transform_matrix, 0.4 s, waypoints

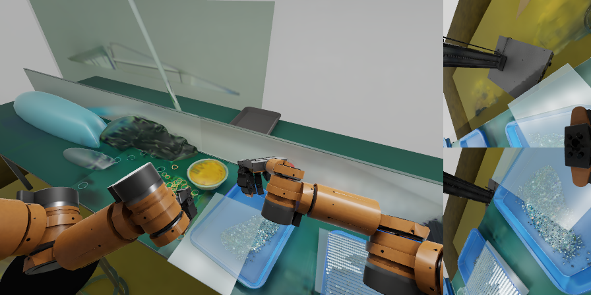R 652 -122 924, -48 12 -87, -70 55 46, 48, tips -95 -75 148, -101 -122 153, -77 -140 151, -37 -91 42, -19 -109 34. L 489 149 924, -33 -37 -87, 27 84 -47, 46, tips -95 75 148, -101 122 151, -76 139 150, -37 91 42, -18 109 35. Base. Camera 93 2 1553, 81 0 -59, 0 -100 0
right matrix: -0.533 -0.697 -0.479 0.652 -0.827 0.548 0.123 -0.122 0.177 0.462 -0.869 0.924; gripper: 0.048; thumb: -0.095 -0.075 0.148; index: -0.101 -0.122 0.153; middle: -0.077 -0.140 0.151; ring: -0.037 -0.091 0.042; little: -0.019 -0.109 0.034
left matrix: -0.905 0.270 -0.328 0.489 0.387 0.842 -0.375 0.149 0.176 -0.466 -0.867 0.924; gripper: 0.046; thumb: -0.095 0.075 0.148; index: -0.101 0.122 0.151; middle: -0.076 0.139 0.150; ring: -0.037 0.091 0.042; little: -0.018 0.109 0.035
base: 0.000 0.000 0.000

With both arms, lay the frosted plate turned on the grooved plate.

right matrix: -0.534 -0.697 -0.479 0.650 -0.827 0.549 0.124 -0.121 0.176 0.462 -0.869 0.837; gripper: 0.046; ring: -0.038 -0.091 0.042
left matrix: -0.910 0.263 -0.320 0.483 0.376 0.848 -0.373 0.148 0.173 -0.460 -0.871 0.836; thumb: -0.095 0.074 0.149; index: -0.100 0.121 0.151; middle: -0.076 0.138 0.149; little: -0.019 0.109 0.034
base: 0.000 0.000 0.001
